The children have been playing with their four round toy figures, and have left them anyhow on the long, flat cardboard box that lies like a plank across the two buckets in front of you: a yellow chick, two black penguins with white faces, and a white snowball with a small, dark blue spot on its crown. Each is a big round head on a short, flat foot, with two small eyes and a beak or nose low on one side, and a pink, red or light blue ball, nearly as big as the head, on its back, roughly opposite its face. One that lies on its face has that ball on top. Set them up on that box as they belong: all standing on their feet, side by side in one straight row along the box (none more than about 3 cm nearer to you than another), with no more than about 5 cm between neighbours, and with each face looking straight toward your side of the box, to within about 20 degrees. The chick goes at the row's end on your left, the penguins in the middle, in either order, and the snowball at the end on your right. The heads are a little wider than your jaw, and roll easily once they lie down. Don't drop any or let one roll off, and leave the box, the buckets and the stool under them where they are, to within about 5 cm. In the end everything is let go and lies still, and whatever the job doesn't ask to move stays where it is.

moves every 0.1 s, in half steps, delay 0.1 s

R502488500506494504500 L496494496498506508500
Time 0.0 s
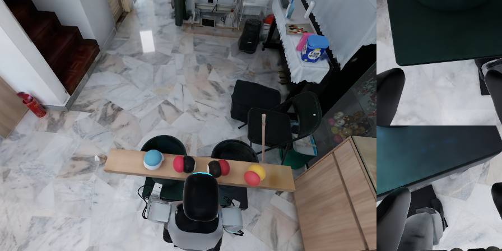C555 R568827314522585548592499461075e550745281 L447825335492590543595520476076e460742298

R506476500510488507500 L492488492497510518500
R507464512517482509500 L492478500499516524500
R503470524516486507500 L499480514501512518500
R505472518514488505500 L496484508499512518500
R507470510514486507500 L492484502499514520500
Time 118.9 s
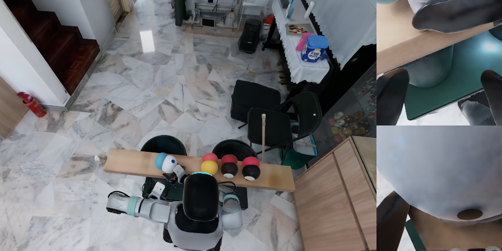C555 R471764356427532560563499578069e545735311 L465767332529556577587518454068e428704295

R500504504496502500478
R500504504496500500483
R500504504496500500483
R502504504498500498483
R502490502
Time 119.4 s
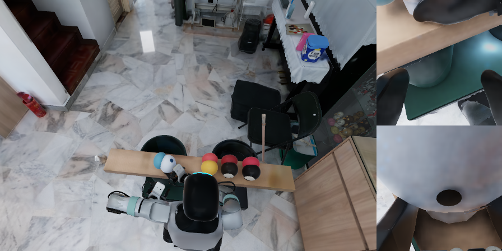C555 R471764356427532560563501577058e545735311 L465767332529556577587518454068e428704295

R502476502
R502476500
R498480502
R496482504
R498484506
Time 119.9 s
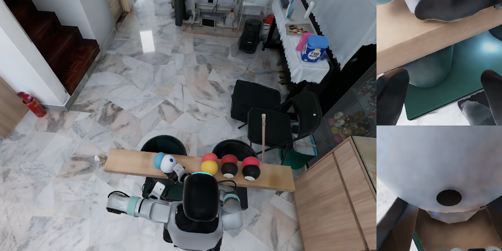C555 R472763356427535559563500578058e546734312 L465767332529556577587518454068e428704295

R498486506
R498484504504502504490
R498488504
R498490502
R498494502
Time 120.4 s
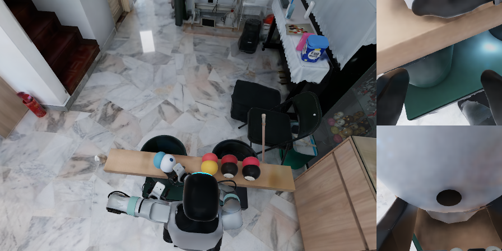C555 R472762356427534560564501577058e546733312 L465767332529556577587518454068e428704295

hold
hold
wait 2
R518482503502510498490
R539464508506522496490
R563442508508532494490
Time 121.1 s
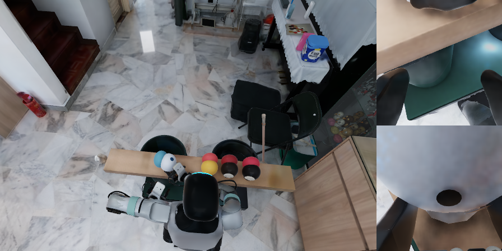C555 R473759357430533564567499574058e548733312 L465767332529556577587518454068e428704295

R573432510508538492490
R591426513509542489490
R597422513509540489490
R595434513507534490490
R583446509506524492490
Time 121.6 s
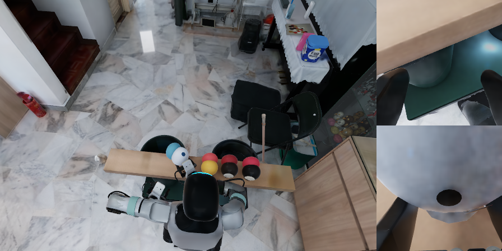C555 R490746360452532581584490554058e557730313 L465767332529556577587518454068e428704295

R577458510504520494490
R554470507504514496490e527492488
R554474507502512496490e529490484
R567476508502512494490
R585472513502516494490
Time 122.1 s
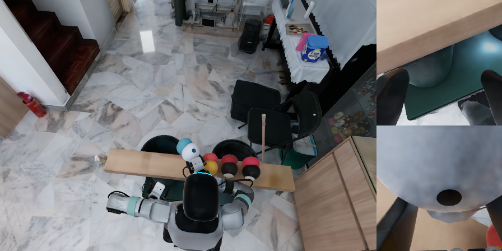C555 R506736362466531589590485540058e566725310 L465767332529556577587518454068e428704295

R558480507502510496490
R556484507500508498490
R567484508500508496490
R585482511500510496490
R559484509502506498490
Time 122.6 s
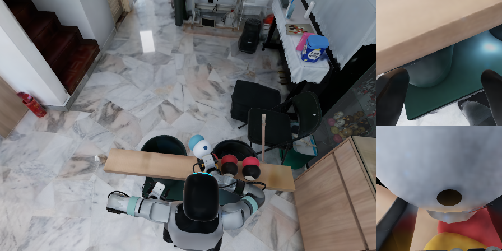C555 R521732364474532591593481533058e575719305 L465767332529556577587518454068e428704295

R559486509502506500490
R567486508
R589486511500508498490
R565486512
R567486514
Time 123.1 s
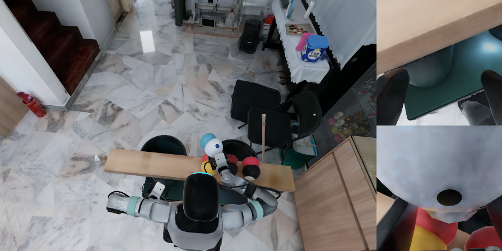C555 R535730364477532592593481530058e583710296 L465767332529556577587518454068e428704295

R575490512500504498490
R597490515500508496490
R569488512502506498490
R571488512502506498490
R579490512
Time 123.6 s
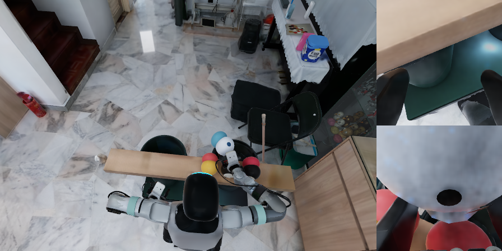C555 R549728366478533592594480529058e586702288 L465767332529556577587518454068e428704295

R601490512502508496490
R577488512502506498490
R577488512504506498490
R583492509502506498490e499490486
R605494508500510496490
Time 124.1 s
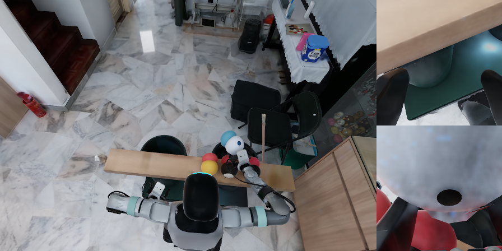C555 R560728367478534591594481530058e587696285 L465767332529556577587518454068e428704295

R581486509502508496490
R579484510504506496490
R586494505502506496490
R604498502500508496490
R582498501500508496490
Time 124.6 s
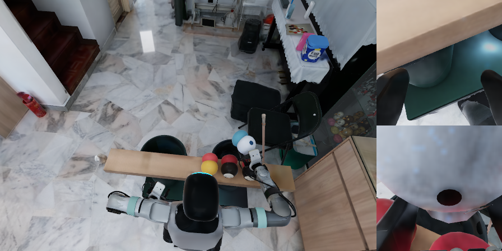C555 R577729368480535591594481528058e587696283 L465767332529556577587518454068e428704295

R584500499500508496490
R590504497500508496490
R608510492498510496490
R586506491498510494490
R583512485498512494490
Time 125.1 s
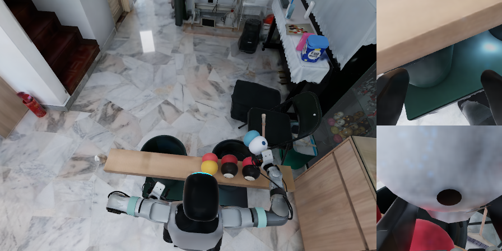C555 R592731368481534592595483526058e587701285 L465767332529556577587518454068e428704295

R587518479498512496490
R601526476496514496490
R598530466498518496490
R594542457496520496490
R574534458496518496490
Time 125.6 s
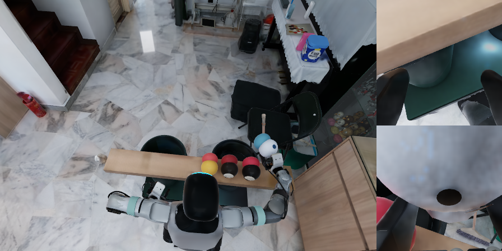C555 R605735366485534593596484522058e586708288 L465767332529556577587518454068e428704295

R562536454498522498490
R551544445498526500490
R541540450500526504490
R529532454504528504490
R521536453506534506490
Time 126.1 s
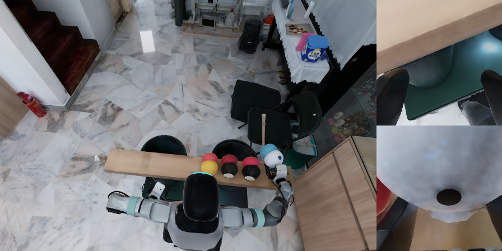C555 R614748356498537593599488507058e585714285 L465767332529556577587518454068e428704295

R515538453506532506490
R510526463508532506490
R510520467506532504490
R510520469504530504490
R511512477502524502490
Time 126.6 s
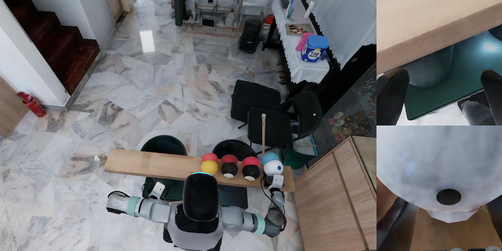C555 R614758347516534593599495485058e584717276 L465767332529556577587518454068e428704295

R513510479502524502490
R515510479500526502490e495508480
R515512479500526502490e493510480
R513508483500520500490
R513504487498514498490
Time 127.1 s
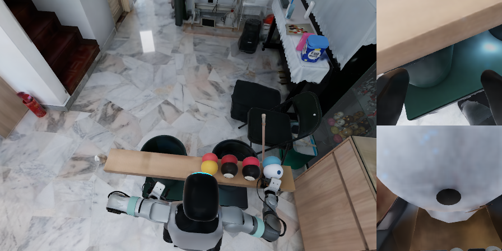C555 R613761345529532590595501469058e583719273 L465767332529556577587518454068e428704295

R513506487498510496490
R515508487496508496490
R513510487496508496490
R515512487496508496490
R513510487496506496490
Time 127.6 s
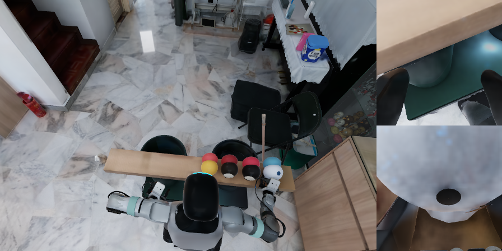C555 R613762345535531588592504462058e582721272 L465767332529556577587518454068e428704295

R515506487494502494490
R515504487494502494490
R515504487494502494514
R515504487494502494500
R515504487494502494500
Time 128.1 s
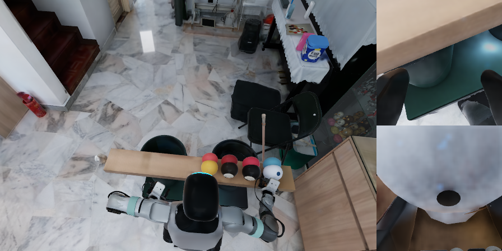C555 R613763345536531588592505461064e581721272 L465767332529556577587518454068e428704295

R511506487494502494492
R508506492496500496491
R504504494496500498494
hold
hold
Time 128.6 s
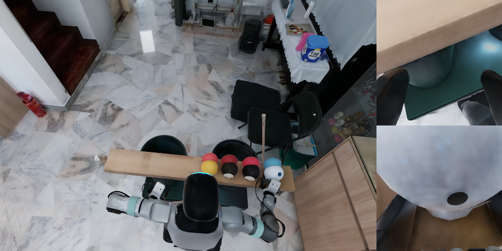C555 R615763343538532587592501460062e582721272 L465767332529556577587518454068e428704295

hold
R498502502500500502507
R498500502500500500507
hold
hold
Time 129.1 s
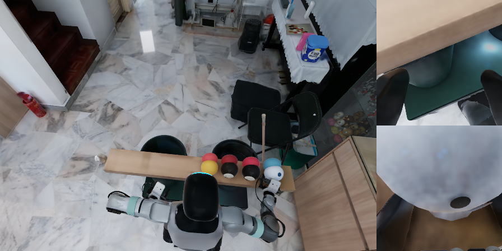C555 R615763343538532587592501460068e582721272 L465767332529556577587518454068e428704295

hold
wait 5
R491500480500500500507
R484498461500500500507
R473488445
R471484444
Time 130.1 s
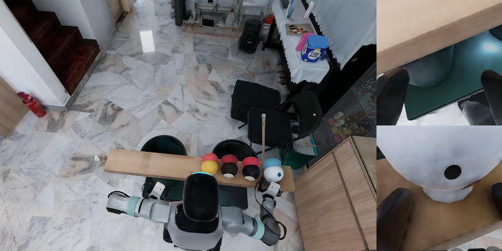C555 R613764338538535586592500460074e582719269 L465767332529556577587518454068e428704295

R476480459506500500500
R480474469508498500500
R484476471506500500500
R484480471
R487482479
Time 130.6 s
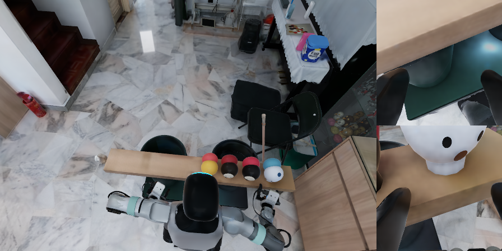C555 R608762327538534586592500460074e582713261 L465767332529556577587518454068e428704295

R491486482
R493488484
R495490488
R495492488
R495494488
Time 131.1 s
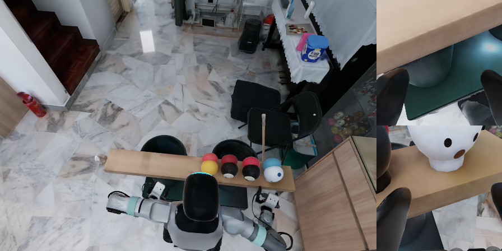C555 R606760324537533587592501460074e581711259 L465767332529556577587518454068e428704295

R495494488
R497494488
R497494490
R500496494
R500498496
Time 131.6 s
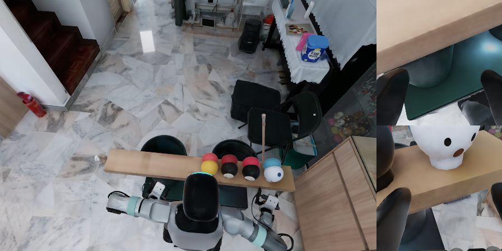C555 R605759322537533587592501460074e581710258 L465767332529556577587518454068e428704295

hold
R502498496
R502500496
hold
hold
hold
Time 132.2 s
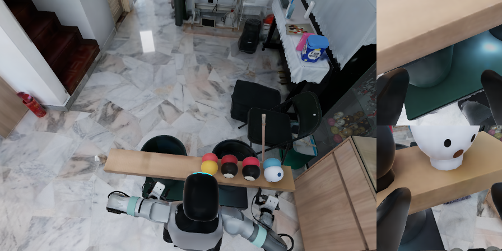C555 R605759322538532587592501460074e581710258 L465767332529556577587518454068e428704295

hold
hold
hold
hold
hold
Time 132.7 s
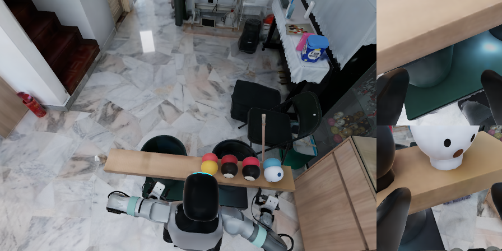C555 R605759322538532587592501460074e581710257 L465767332529556577587518454068e428704295

hold
hold
hold
hold
hold
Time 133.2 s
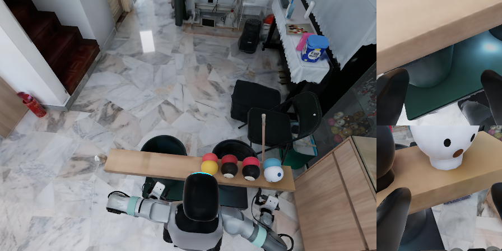C555 R605759322538532587592501460074e581710257 L465767332529556577587518454068e428704295

done
